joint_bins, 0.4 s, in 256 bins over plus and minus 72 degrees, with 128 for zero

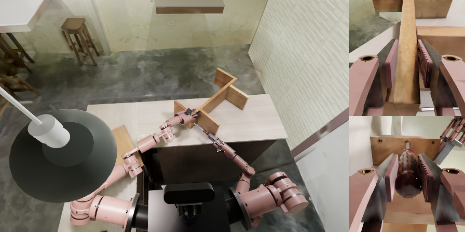R joints -106 118 133 -96 95 76 157, 453 -221 92, 77 64 1, -3 2 100, 21. L joints -140 -114 133 -54 -1 38 -25, 607 -133 180, 58 -66 -47, -75 -66 -1, 21. Camera -119 45 1260, 54 -2 -84, -5 -100 -1

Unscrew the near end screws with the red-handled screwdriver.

127 129 129 129 129 129 127 33 128 128 128 128 128 128 128 0
